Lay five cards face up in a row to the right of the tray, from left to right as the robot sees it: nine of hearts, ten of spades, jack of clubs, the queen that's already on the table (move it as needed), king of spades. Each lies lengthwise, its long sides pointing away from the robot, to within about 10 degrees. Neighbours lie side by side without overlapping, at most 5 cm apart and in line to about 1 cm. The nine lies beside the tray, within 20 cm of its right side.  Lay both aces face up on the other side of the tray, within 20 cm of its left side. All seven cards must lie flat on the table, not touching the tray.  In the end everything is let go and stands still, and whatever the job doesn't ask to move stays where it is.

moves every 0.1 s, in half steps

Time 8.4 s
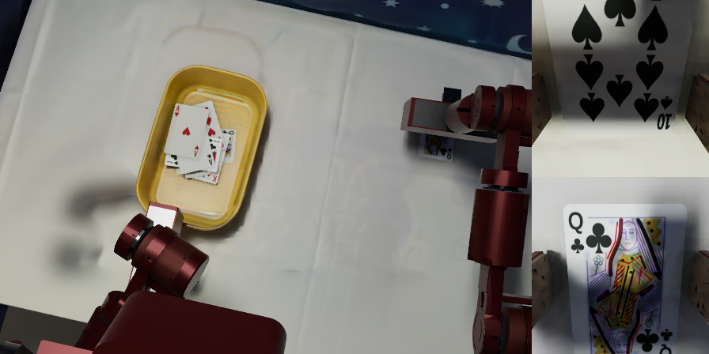C577 R571800339503598521599500484065e573745254 L460801282500600499478499403065e429754226

Le508494490
Le508494490
hold
hold
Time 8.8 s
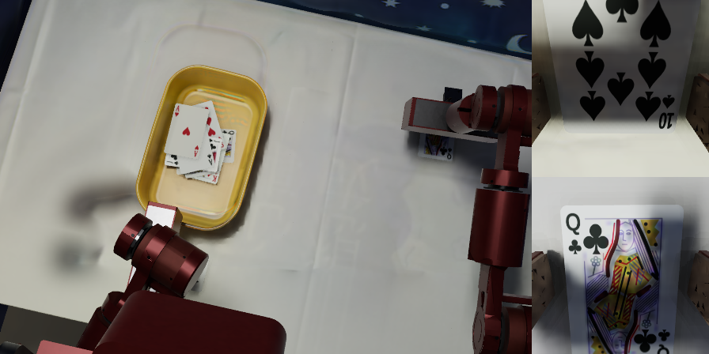C577 R572800339504598521599500483065e573745254 L460801282500600500478500402065e430754225

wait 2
R500486498 L500484500
R497472495500498500500 L500466500
R497482497e497498503 L500478500e499504513
R500496498e498498500 L500494502e487510515
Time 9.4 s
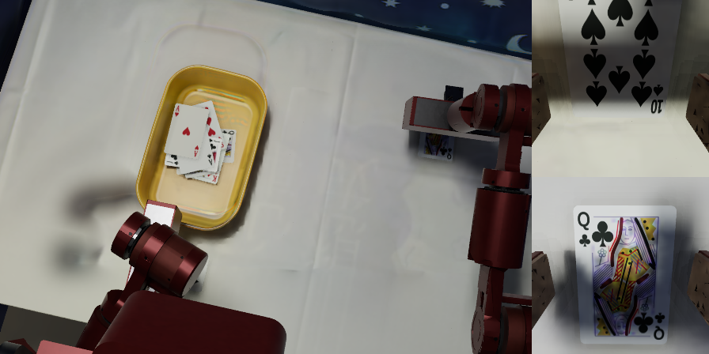C577 R571797338503598521599500484065e573745254 L460797282501600499478500402065e431754227

Re500500500 Le483512516
R480476476500490500500 L497452505500496500500
R458452450502480500500 L494404510500492500500
R436456435502470500506 L498392533502476500506
